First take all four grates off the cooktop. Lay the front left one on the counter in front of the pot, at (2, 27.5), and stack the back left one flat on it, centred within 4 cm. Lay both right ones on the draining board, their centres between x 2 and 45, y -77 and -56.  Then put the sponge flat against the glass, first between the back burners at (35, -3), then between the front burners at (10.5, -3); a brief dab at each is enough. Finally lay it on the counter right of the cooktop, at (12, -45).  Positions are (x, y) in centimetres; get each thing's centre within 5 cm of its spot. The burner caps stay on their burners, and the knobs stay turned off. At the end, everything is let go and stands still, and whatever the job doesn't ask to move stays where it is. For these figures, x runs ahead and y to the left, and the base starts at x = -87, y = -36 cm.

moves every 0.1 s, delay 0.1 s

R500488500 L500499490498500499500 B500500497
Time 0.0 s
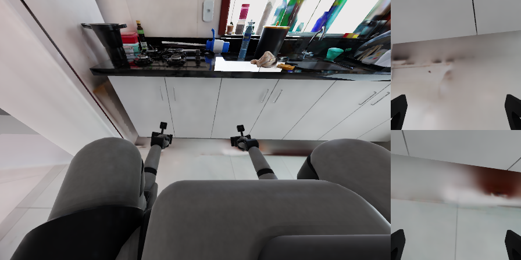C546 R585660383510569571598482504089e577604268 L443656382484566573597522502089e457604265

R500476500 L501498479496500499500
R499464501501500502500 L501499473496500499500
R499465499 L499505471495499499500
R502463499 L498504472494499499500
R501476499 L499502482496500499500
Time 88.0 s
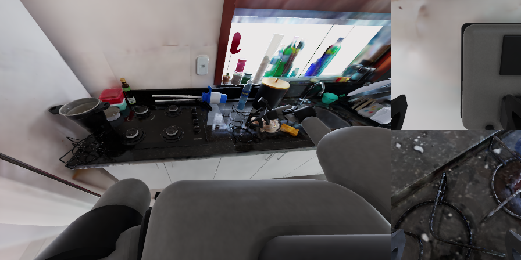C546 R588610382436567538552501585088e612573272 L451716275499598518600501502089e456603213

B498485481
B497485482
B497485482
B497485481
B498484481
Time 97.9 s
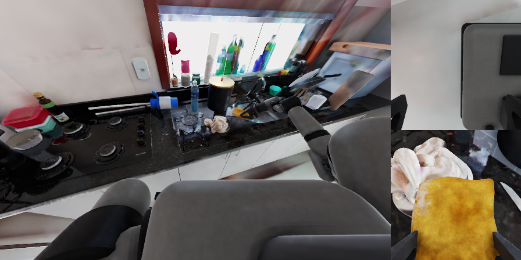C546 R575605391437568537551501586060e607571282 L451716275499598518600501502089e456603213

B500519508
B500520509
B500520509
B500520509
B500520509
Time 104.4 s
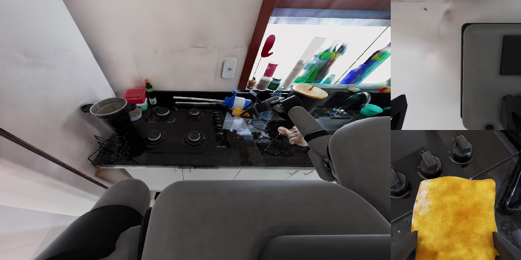C546 R575605391437568537551501586060e607571282 L451716275499598518600501502089e456603213

B500519509
B499519509
B499519509
B499519509
B499519509
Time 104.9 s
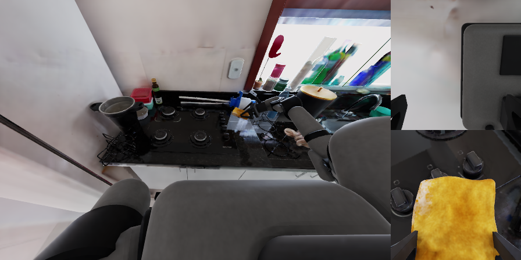C546 R575605391437568537551501586060e607571282 L451716275499598518600501502089e456603213

B499519509
B498519509
B498519509
B498519509
B498519509
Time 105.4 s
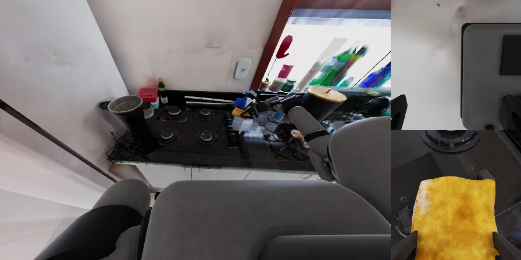C546 R575605391437568537551501586060e607571282 L451716275499598518600501502089e456603213

B499519509
B499519509
B499520509
B498520509
B498520509
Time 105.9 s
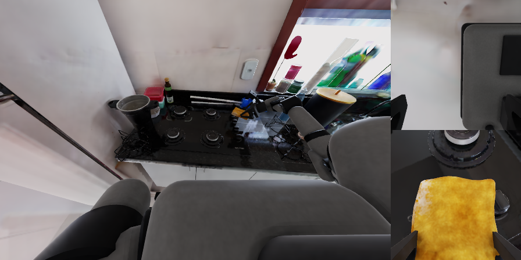C546 R575605391437568537551501586060e607571282 L451716275499598518600501502089e456603213

B498519509
B498519509
B499519509
B499519508
B499519508
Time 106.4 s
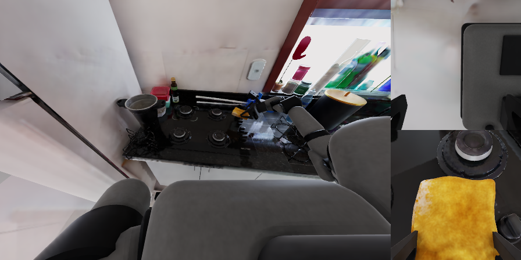C546 R575605391437568537551501586060e607571282 L451716275499598518600501502089e456603213

B498519509
B498519509
B498519509
B499519509
B499519509
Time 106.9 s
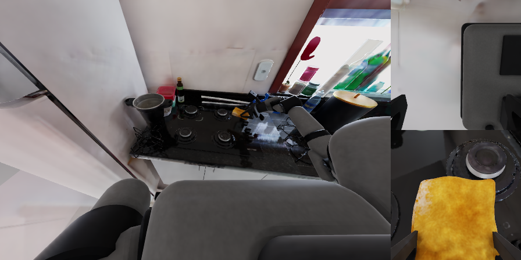C546 R575605391437568537551501586060e607571282 L451716275499598518600501502089e456603213

B499520509
B498520509
B498520509
B498519509
B498519509
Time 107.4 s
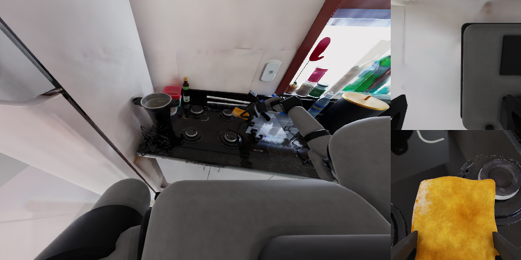C546 R575605391437568537551501586060e607571282 L451716275499598518600501502089e456603213

B499519509
B499519509
B499519509
B498519509
B498519509
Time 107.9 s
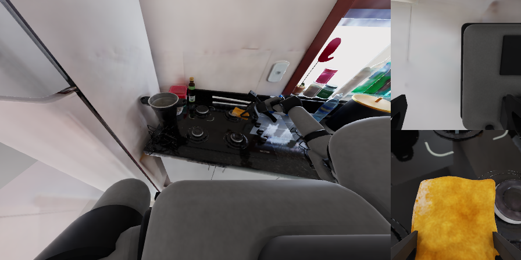C546 R575605391437568537551501586060e607571282 L451716275499598518600501502089e456603213

B498519509
B499520509
B499520509
B499520509
B498519509
